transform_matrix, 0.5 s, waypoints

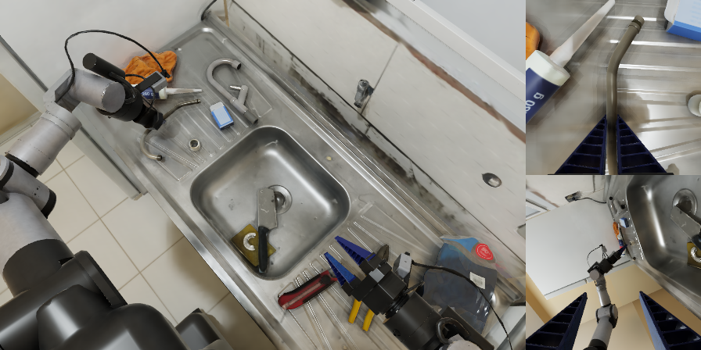R 392 23 175, 5 99 -16, -36 -13 -93, 67. L 325 613 26, 42 3 -91, 7 -100 0, 13. Camera 197 30 925, 24 27 -93, 75 -67 0
right matrix: 0.932 -0.357 0.054 0.392 -0.106 -0.128 0.986 0.023 -0.346 -0.925 -0.157 0.175; gripper: 0.067
left matrix: 0.904 0.071 0.423 0.325 0.066 -0.997 0.026 0.613 0.423 0.004 -0.906 0.026; gripper: 0.013

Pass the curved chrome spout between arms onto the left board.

right matrix: 0.933 -0.357 0.053 0.392 -0.106 -0.129 0.986 0.023 -0.345 -0.925 -0.158 0.175; gripper: 0.068
left matrix: 0.904 0.071 0.421 0.326 0.063 -0.997 0.033 0.614 0.423 -0.003 -0.906 0.016; gripper: 0.032
